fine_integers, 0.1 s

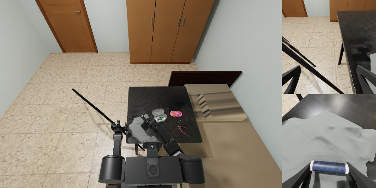R 434 14 48, 37 38 -85, 70 -71 -1, 59. L 441 241 70, 93 2 -38, 2 -100 -2, 99. Camera -98 65 1167, 63 -2 -78, -2 -100 1
43417,1394,4770,-26170,-10671,-7405,5897,44093,24132,6964,-25825,-5,-17380,9920

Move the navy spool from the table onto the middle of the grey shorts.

43328,1524,3969,-26174,-10876,-7423,4808,44093,24132,6964,-25825,-5,-17380,9982
